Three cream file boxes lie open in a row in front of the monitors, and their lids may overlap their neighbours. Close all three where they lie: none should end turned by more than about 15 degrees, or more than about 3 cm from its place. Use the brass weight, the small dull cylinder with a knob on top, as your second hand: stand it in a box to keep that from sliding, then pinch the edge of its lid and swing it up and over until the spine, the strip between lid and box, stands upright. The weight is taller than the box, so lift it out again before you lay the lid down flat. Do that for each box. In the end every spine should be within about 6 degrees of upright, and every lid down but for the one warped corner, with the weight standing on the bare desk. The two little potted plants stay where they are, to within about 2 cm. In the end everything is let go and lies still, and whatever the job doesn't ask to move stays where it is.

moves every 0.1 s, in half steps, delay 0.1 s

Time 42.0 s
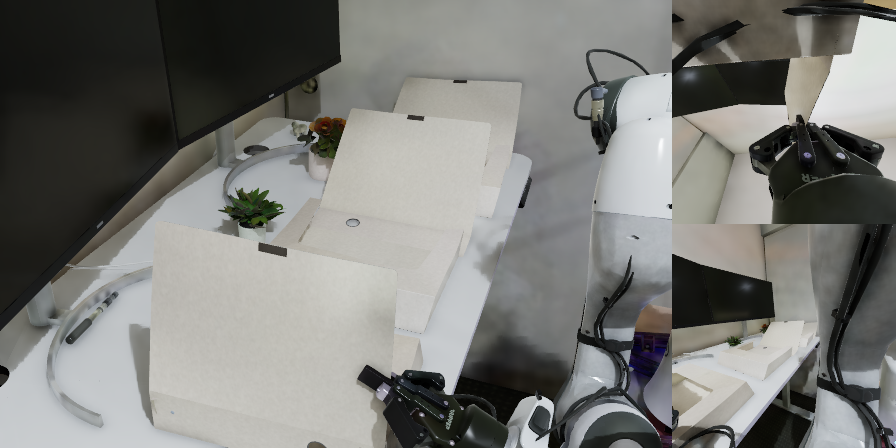C530 R509642412416457534467491406002e605579452

R498498496
R498498496
R498498496501498498526
R498498496501498498526
R498498496501498498523
R501500496501498498514
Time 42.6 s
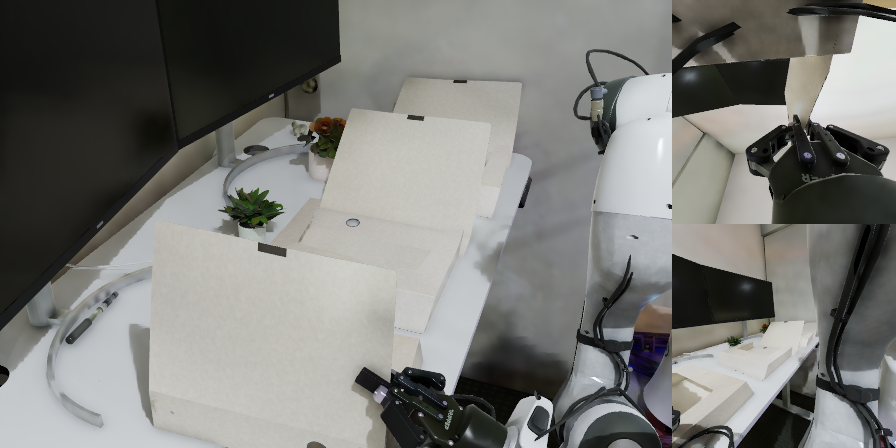C530 R509642412416457534467491406018e605579452

R502500497501498498506
hold
hold
R503496500
R503496500
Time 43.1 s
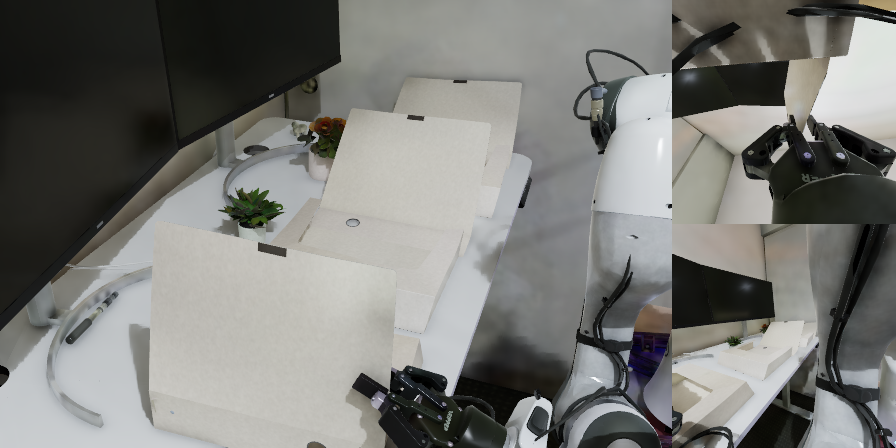C530 R508642412416457533467491406028e605579452

R503496500
R503496500
R503498500
R531506489500494500505
R557512479500488500505
R561512477500488500500
R571520484499486492506
R578528498498486483506e538464520
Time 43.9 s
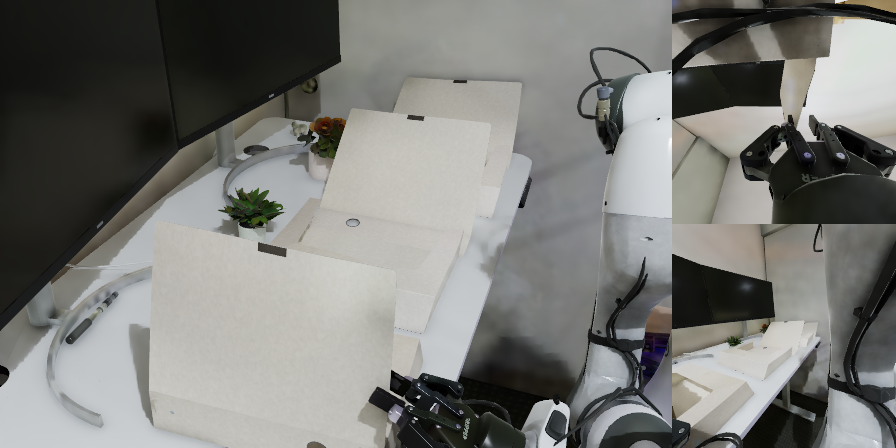C530 R514645408413459528472494404034e608577453

R558536523496490469505e555448540
R534538547495496458500
R509534566495500451500
R502528572497504449500
R501524570500504449500
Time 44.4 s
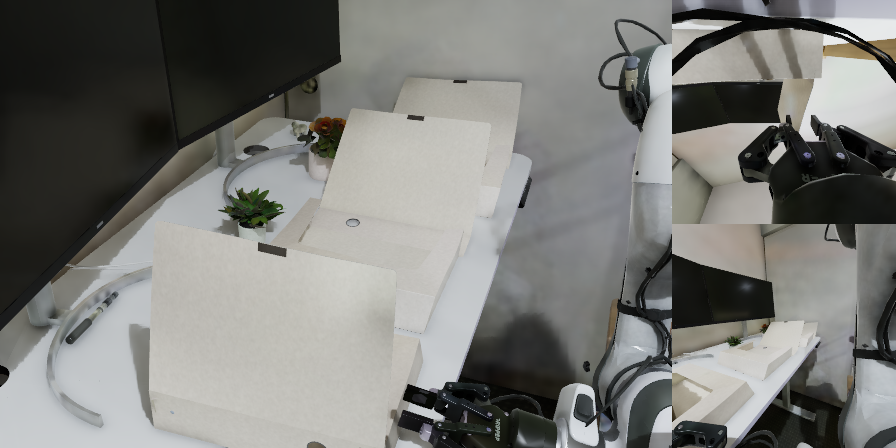C530 R521654411404482523477500403039e617570459

R504522566500504449500
R503520561500502449505
R500516556500500449505
R493508548500496449506
R485500544498494450500
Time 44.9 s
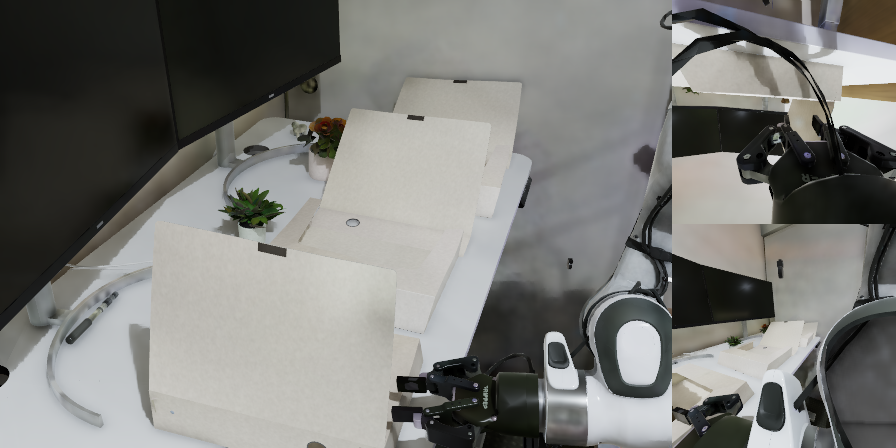C530 R520661420403514521480509402045e633561466

R479490537497490452506
R472484526497488452500
R465478516496484453507
R457476509493482454500
R454476507493482454507
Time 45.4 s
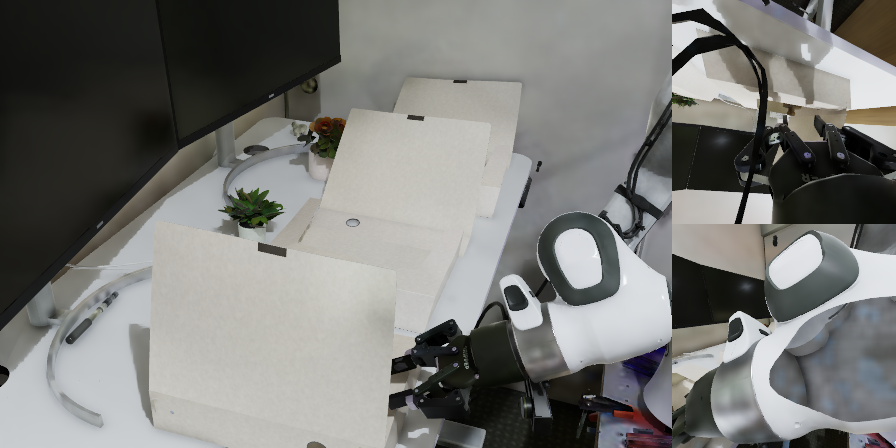C530 R518661427413548512496516401053e646558470

R449478506493482454500
R455484503494484459506
R457488499495486468500
R460496499495488471500
R463502499495490473500
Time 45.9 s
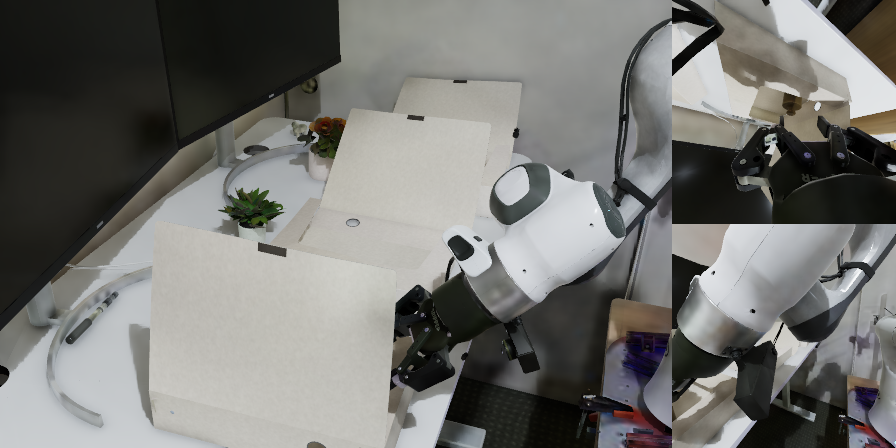C530 R513657429428569501512514402062e645558473

R464504500495490471500
R471508498497490472500
R468508498496488466500
R474512497498490470500
R474512497499490466508
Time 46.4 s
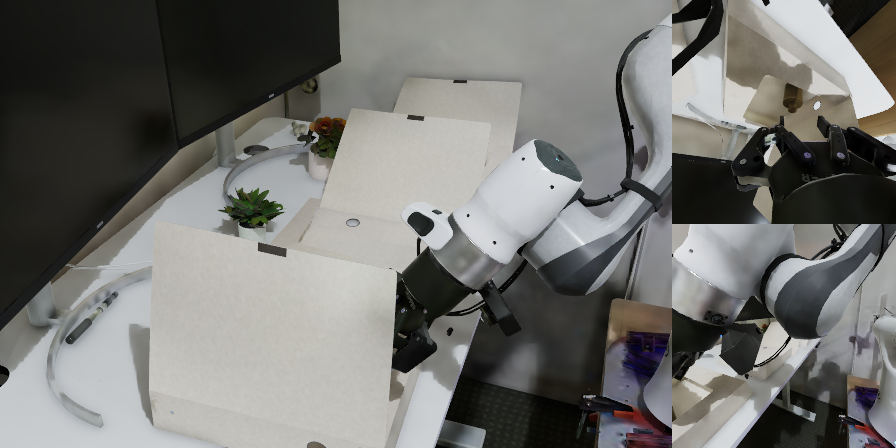C530 R509654431439579494522510403062e643558474

R475514496499490466508
R474514495497490465506
R476516491498492468500
R476516489498492468500
R477516487496492466500
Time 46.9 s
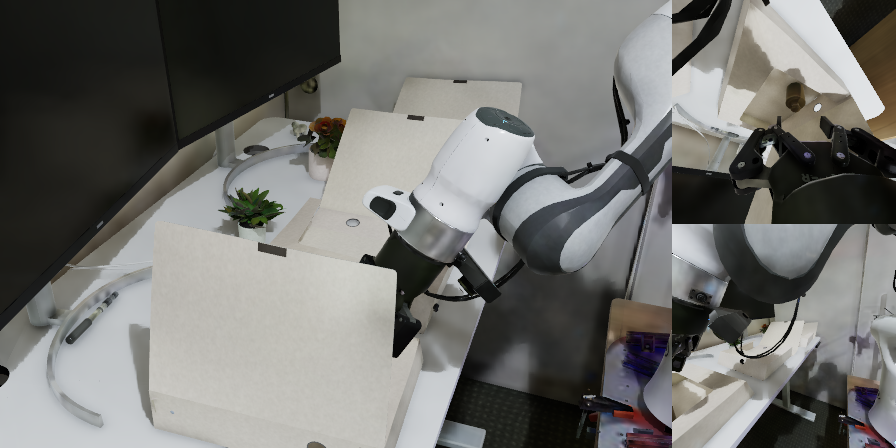C530 R506652433453588491531507405070e640558475

R477516487496492466500
R481516485495494473500
R485518483495498481500
R492520481494500485500
R496520482496502486500
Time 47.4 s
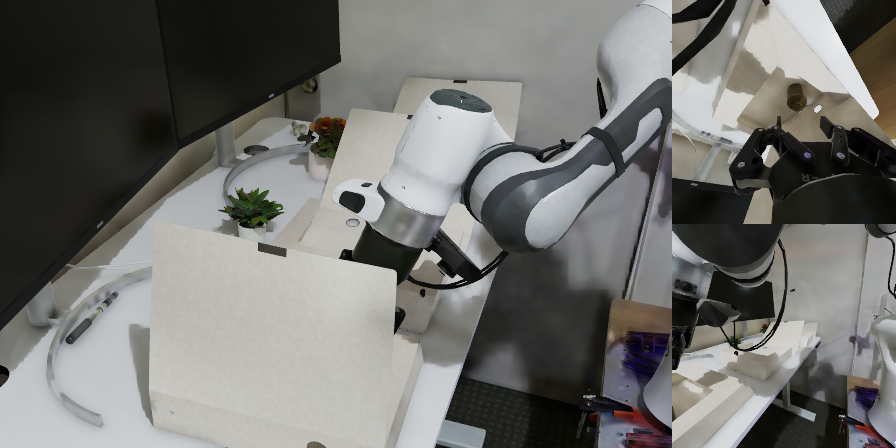C530 R503652433462592489536504407070e635559475

R499520482496502486500
R500518484494502488500
R498516486495502491500
R496512492498502493500
R498506496
